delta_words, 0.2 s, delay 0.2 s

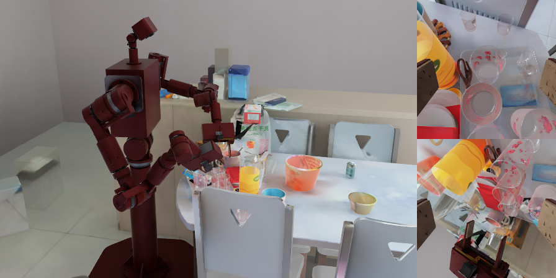R 19 676 1544, 45 65 62, -86 49 11, 74. L 52 692 1700, 9 72 -68, -99 0 -13, 74. Camera 897, 0 34 94, 100 0 0

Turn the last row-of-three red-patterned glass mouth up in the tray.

done
